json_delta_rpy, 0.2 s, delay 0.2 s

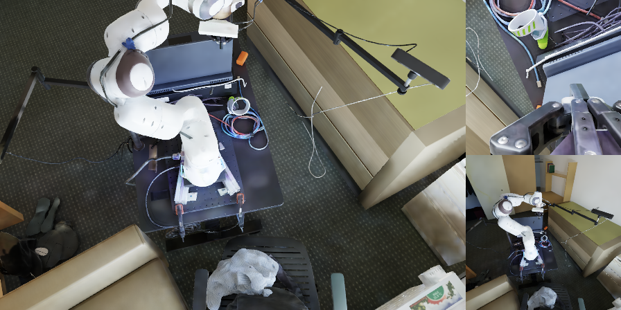R 153 385 342, 1 -1 -100, -94 34 -1, 0. Camera 0 -645 1473, 8 44 -90, 98 -19 0

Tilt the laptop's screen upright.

{"arm": {"position": {"x": -0.8, "y": 7.4, "z": 1.2}, "rotation": {"roll": 0.0, "pitch": 0.0, "yaw": 0.1}}}
